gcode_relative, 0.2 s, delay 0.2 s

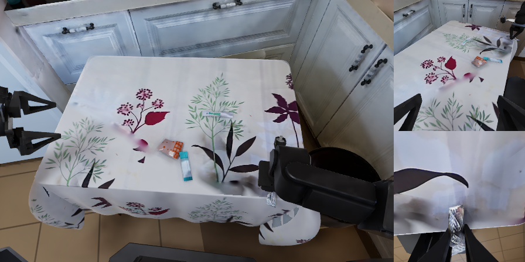R 444 -231 25, -2 0 -100, -5 -100 0, 15. L 502 333 195, 46 -79 -42, -87 -50 0, 99. Base. Camera 209 -78 677, 52 9 -85, 12 -99 -4

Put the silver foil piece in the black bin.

T1 G91 G1 X-0.3 Y-1.1 Z4.4 A0.2 B0.1 C-0.2 S0.0
